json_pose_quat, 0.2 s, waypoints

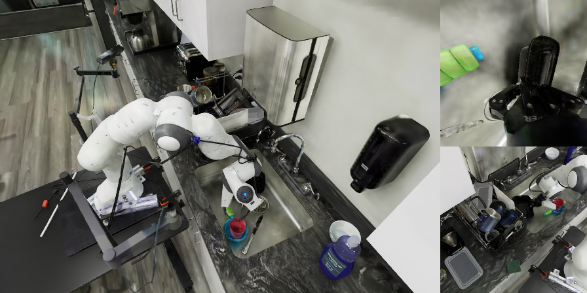R 519 -227 52, 37 47 -80, 50 62 60, 12. Camera 8 -813 1172, 37 59 -71, 85 -53 0
{"arm": {"position": [0.519, -0.227, 0.052], "rotation": [0.102, 0.316, 0.895, 0.297], "gripper": 0.012}}

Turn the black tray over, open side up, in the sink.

{"arm": {"position": [0.505, -0.230, 0.044], "rotation": [0.081, 0.318, 0.900, 0.288], "gripper": 0.000}}
